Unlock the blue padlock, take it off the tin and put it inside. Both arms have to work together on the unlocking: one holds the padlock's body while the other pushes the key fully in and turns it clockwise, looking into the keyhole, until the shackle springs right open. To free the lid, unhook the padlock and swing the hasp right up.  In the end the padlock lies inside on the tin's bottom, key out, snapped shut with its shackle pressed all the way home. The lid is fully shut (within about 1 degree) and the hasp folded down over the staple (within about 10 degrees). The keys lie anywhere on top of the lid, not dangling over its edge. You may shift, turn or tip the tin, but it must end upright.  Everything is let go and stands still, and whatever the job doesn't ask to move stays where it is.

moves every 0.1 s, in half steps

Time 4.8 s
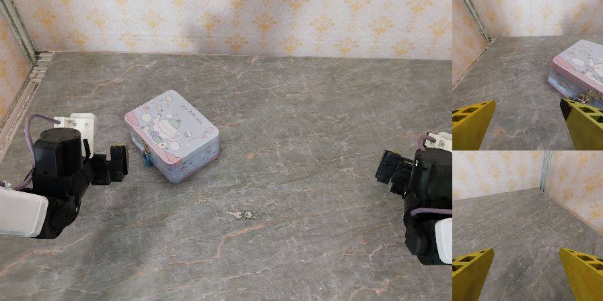C551 R593657367538541583591501458093 L434658378495548588600506502093

L512504490500516500484
L525508478498532499484
L537508470498546499475
L543496470501554498483
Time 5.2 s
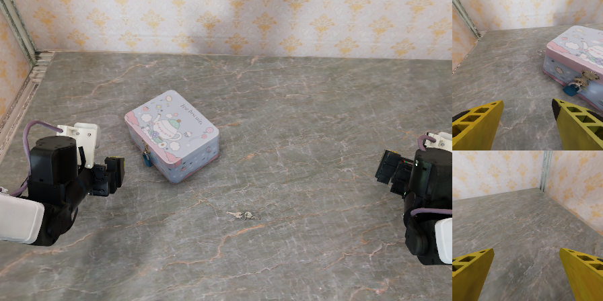C551 R593658367538541583591501458093 L436662374506552585599505490065

L551486474505558496475
L556486471507562496483
L560492469505564496476
L563494468505564494484
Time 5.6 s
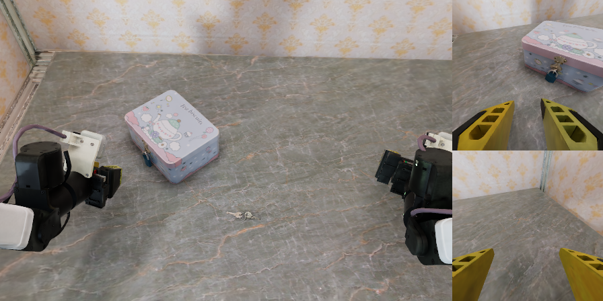C551 R593658367538541583591501458093 L441663370528553580594503465033

L572496476505564494484
L578504481503564495491
L582512488499564496487
L583506498501564496491
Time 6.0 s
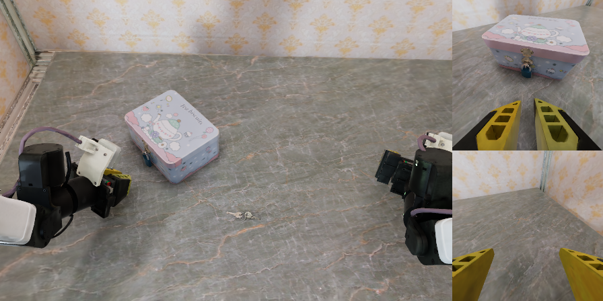C551 R593658367538541583591501458093 L450667367550554568581500441014

L583496504505560494490
L584496502505558494494
L587498503503546495500
L584494508503534495500
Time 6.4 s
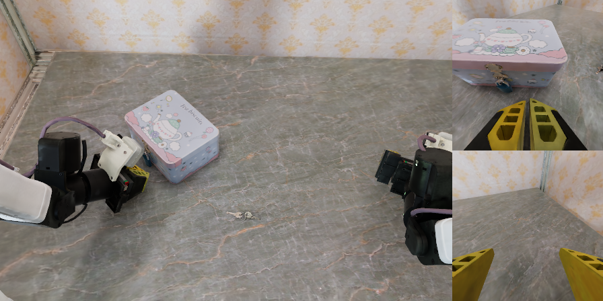C551 R593658367538541583591501458093 L461668369564553555565499424003

L582490517503522495500
L578488524503514495500
L576486536503506497500
L570486546
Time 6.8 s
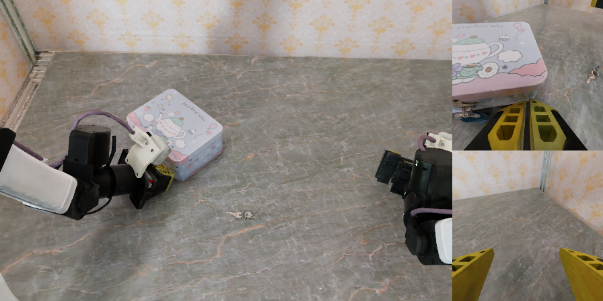C551 R593658367538541583591501458093 L474669370570553548558498418003

L567484555505496496500
L565484562505496496500
L557482562505494496500
L550480560505494496500
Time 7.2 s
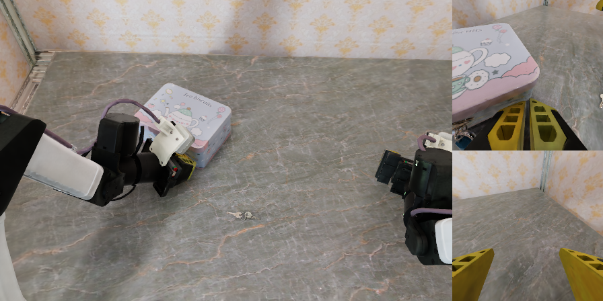C551 R593658367538541583591501458093 L484669377570553548557498418003

L540484550505494496500
L526490536
L521494529
L521492529
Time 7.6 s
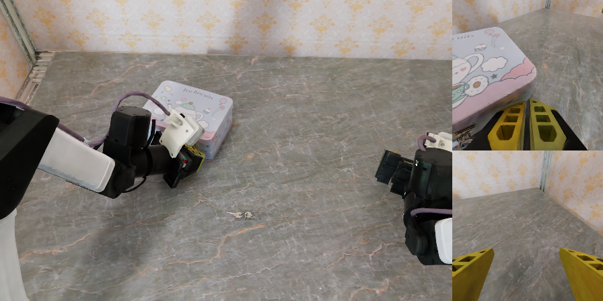C551 R593658367538541583591501458093 L487669381570552549558499419003

L522490531
L521490529
L520492525
L520494525
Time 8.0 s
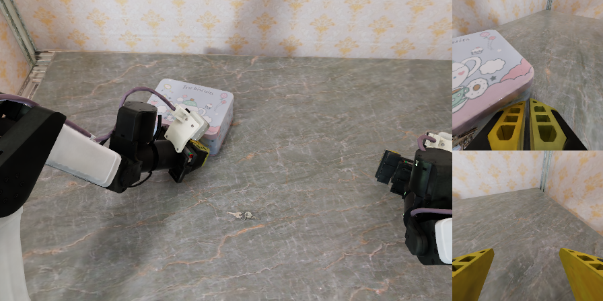C551 R593658367538541583591501458093 L490668384570551550558499419003

L520494525
L517494522
L513494517
L510494514
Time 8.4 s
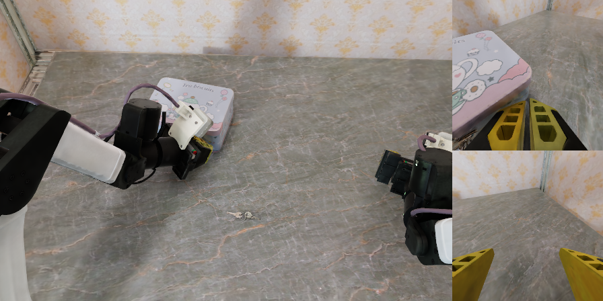C551 R593658367538541583591501458093 L491668386570551550558499419003

L508494512
L508494512
L508494512
L507496508
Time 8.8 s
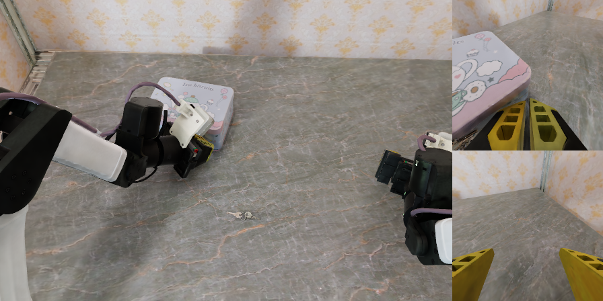C551 R593658367538541583591501458093 L492668387570551550559499419003

L504496505
L501498504
L501498502
hold
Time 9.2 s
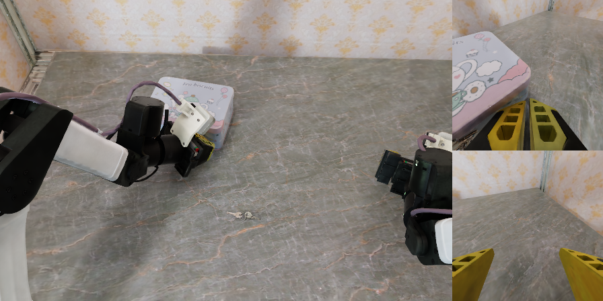C551 R593658367538541583591501458093 L492668387570551550559499419003

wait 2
R471498502498486501493 L496486474500502500500
R442496507494474500493 L490474447501504502500
R444496507494474500500 L489474445
R430488509494466500492 L497464436501516504505
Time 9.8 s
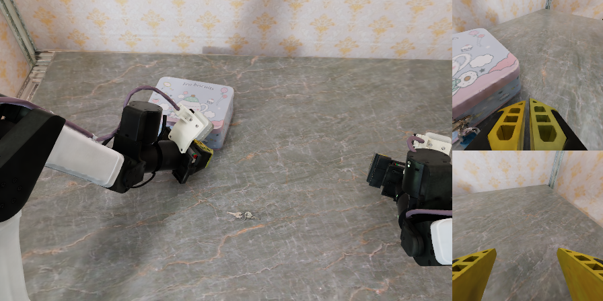C551 R586659367529545585594500467084 L491666382570552549558499419004

R422482511496462499492 L506464438502526506505
R435480512498468499500 L503478443500524506500
R427478516498464499492 L511486432497534509505
R422474519498462499492 L518490421495544512505
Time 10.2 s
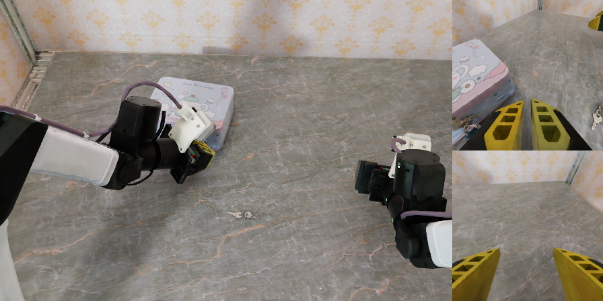C551 R577660366516549586598499482073 L492663377571555543551501414009

R435468520501468498500 L515490433495540510500
R425464521502464499493 L521476433498544507500
R418466521500460500493 L526464434500550506500
R433468520502468499500 L522464443501542504500
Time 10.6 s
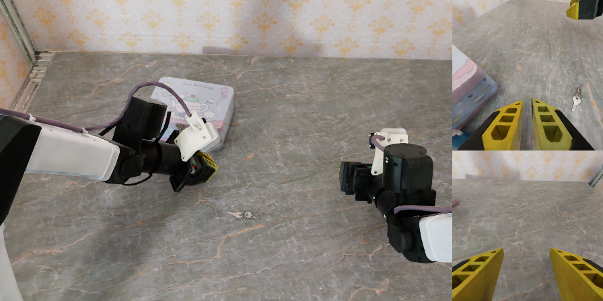C551 R566659368501551586600499499065 L495664370574561529536501407010

R426466518500464500492 L524462436501546504508
R419470516498460501492 L524466428498550507508
R432472517500468500500 L519470438497542503500
R426472516500464500493 L520466433497544503505
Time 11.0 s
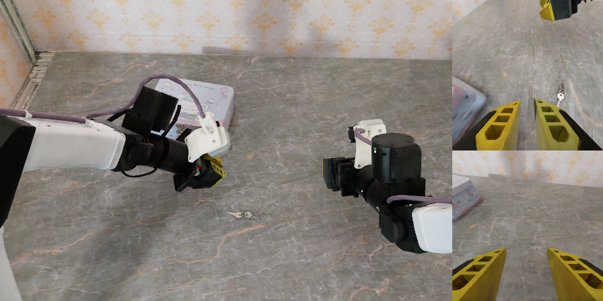C551 R556657370487553584599500515055 L498661365575564516519503402019

R426480512498464499493 L516470428495546506505
R431482513496466499500 L516470435497542503500
R451488511498476499500 L517470432495544504500
R473496506498486499500 L512476429493542504500
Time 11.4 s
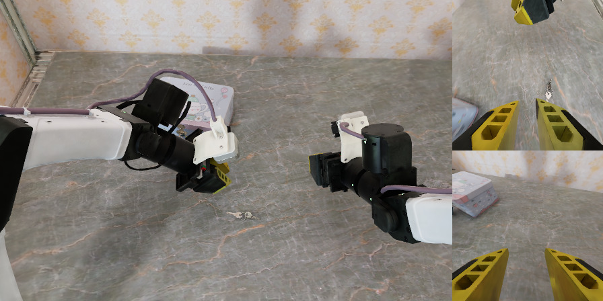C551 R549655371477554581596500527050 L501658360573568504502504400022

R485498505498492499500 L512478429491542505500
R485494507500494500500 L507486439490532503500
R486492508500494500500 L502494443488528502508
R486490508502494499500 L500498446486526502508
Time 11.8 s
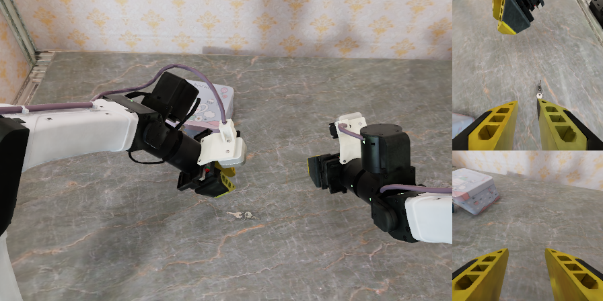C551 R548655370476555580596500529050 L503656355571570496489504401028

R490490507 L503496449488526502500
R494494506 L506494450488526502500
R497498503 L503496449488524502500
L503498449486524502500
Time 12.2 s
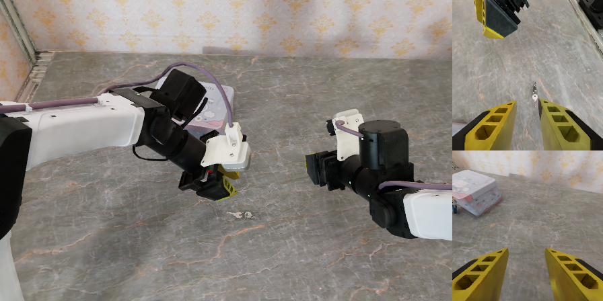C551 R547655371474554580595500531050 L505655353568572490481505402030

L501498454485520500500
L499500461485516498500
L495500464487512498500
L496498468487510498500
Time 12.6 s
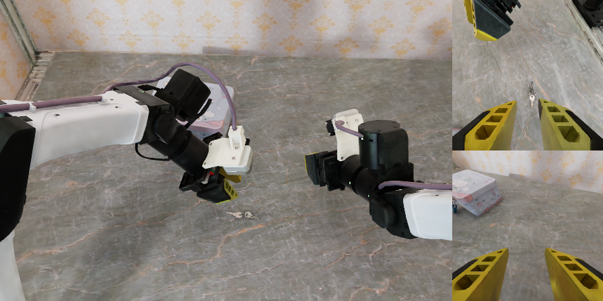C551 R547655371474554580595500531050 L505655351567573487477504403030

L497498470486510496500
L500498471488510495500
L499498475489508497500
L499498484493504498500
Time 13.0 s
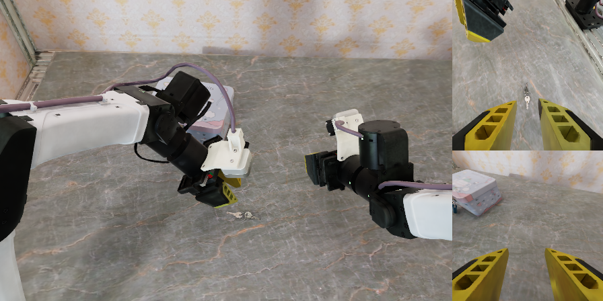C551 R547655371474554580595500531050 L505655348567572482474500404030

L499498490
L501498496
hold
hold
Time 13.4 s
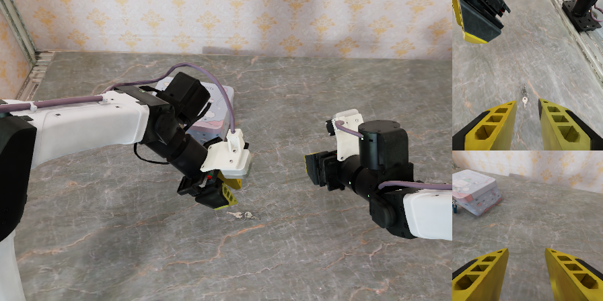C551 R547655371474554580595500531050 L505654347567571480473499404030

hold
L514518506486502494500
L527534513474502491500
L525534513474502491500
L522534510474500491500
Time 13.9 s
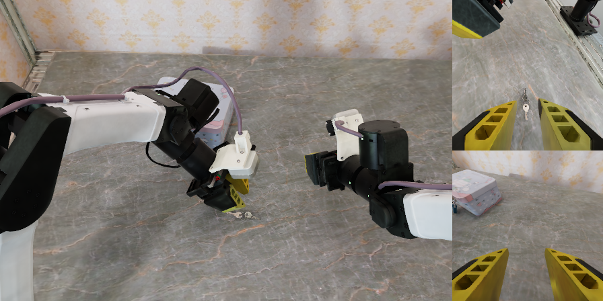C551 R547655371474554580595500531050 L509660348569567471471490405030

L519520507476500491500
L521518513478500490500
L514516510481498491500
L506516505484498494485
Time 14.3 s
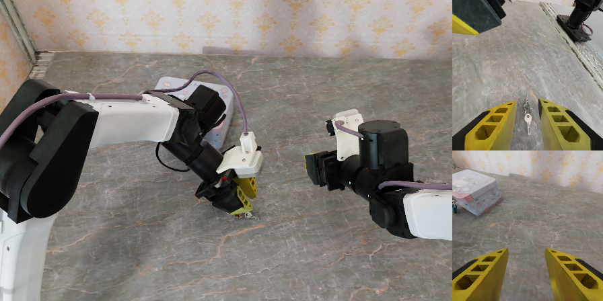C551 R547655371474554580595500531050 L512664349571561464468482407026

L499514504489496497485
L500514506493496498493
L498516509493496498500
L498520509495496497500
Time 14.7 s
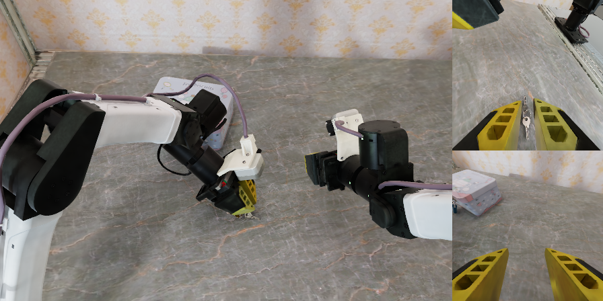C551 R547655371474554580595500531050 L512666348571559462468479408015

L500524508495496497500
L499516511
L499512511
L497510509
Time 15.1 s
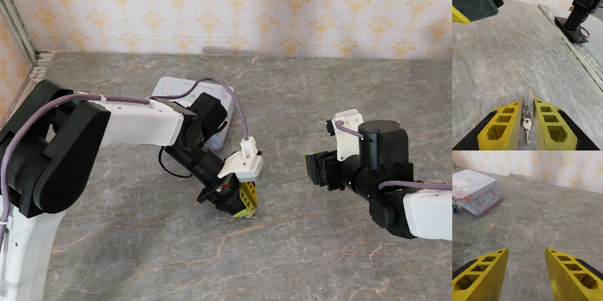C551 R547655371474554580595500531050 L513667348572558461467479408015

L497508509
L497508509
L497510509
L496510507
L495506506
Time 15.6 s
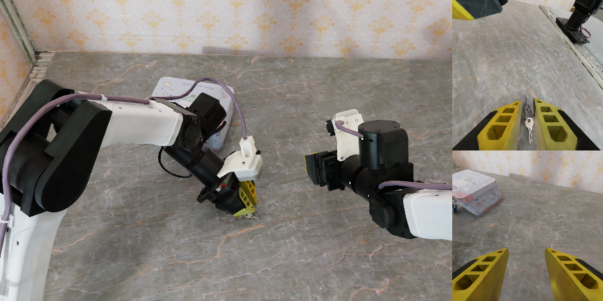C551 R547655371474554580595500531050 L513668349572558462468478408015

L496504501
L497504497
L499504496
L499502496
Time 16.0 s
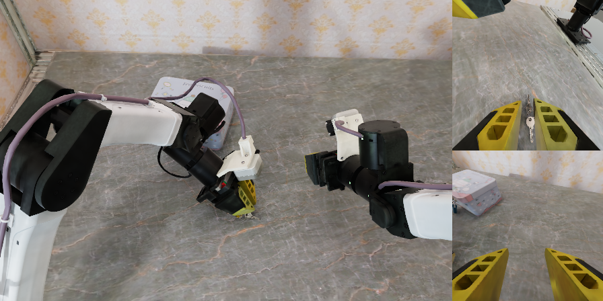C551 R547655371474554580595500531050 L513668349573557462469478407015

L499502496
hold
L496506495506502498500
L496510495513504496500
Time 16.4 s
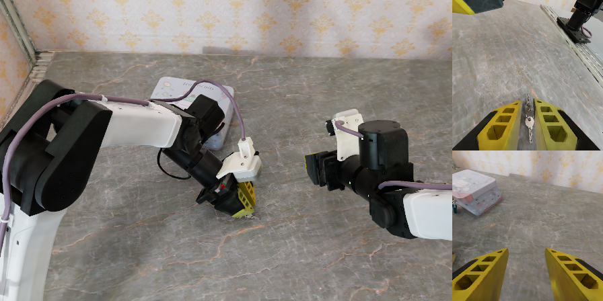C551 R547655371474554580595500531050 L512669349573557462469478408015

L499510496515504495500
L502504501517504495500
L506498506521504494500
L506498506519504494500
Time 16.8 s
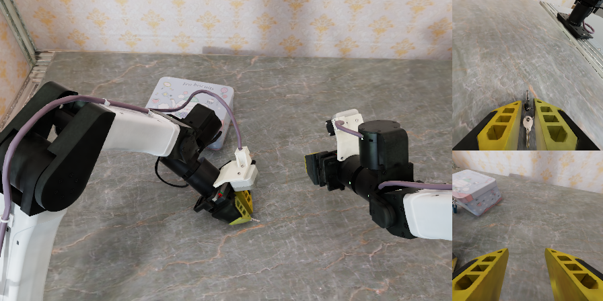C551 R547655371474554580595500531050 L511673347573557463469479407015

L506498506517504495500
L500500500500500500500
L500500500500500500500
hold
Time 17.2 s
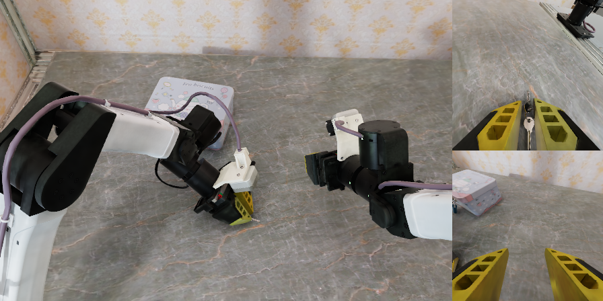C551 R547655371474554580595500531050 L511673347574556463468481407015

hold
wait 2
L502500499502502499492
L502502499502500499492
hold
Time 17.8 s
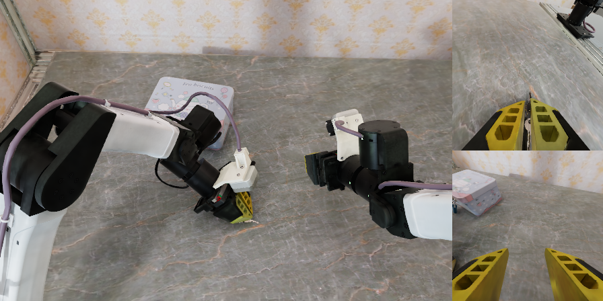C551 R547655371474554580595500531050 L511673347574556463468481407005

hold
L498502501501500502495
L498502501501500502495
L498504501
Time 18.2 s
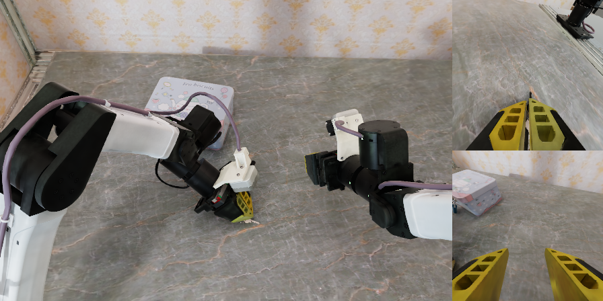C551 R547655371474554580595500531050 L512673347575556463468481407001

L498504501
L498504501
L497504503
L496504501
L498504501
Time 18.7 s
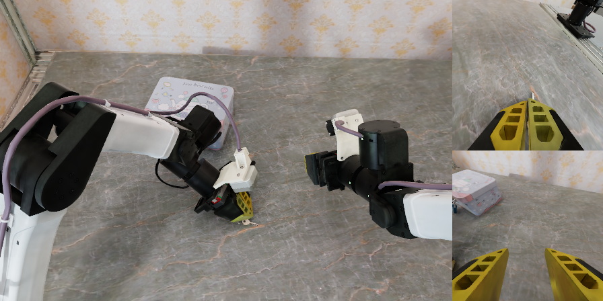C551 R547655371474554580595500531050 L511673347574556464468482407000

hold
hold
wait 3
L499492498499500502500
L500482500501500504500
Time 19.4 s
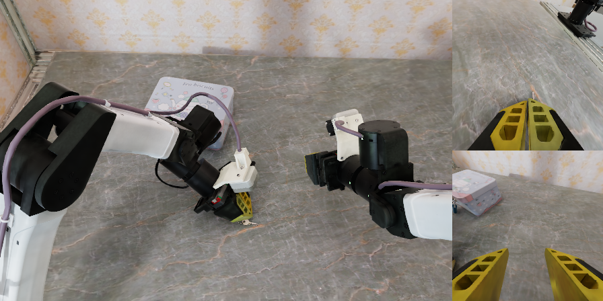C551 R547655371474554580595500531050 L511673347574557464469481407000

L498476501507502515514
L499468502514502525508
L499466502522504537507
L499464504530504543500
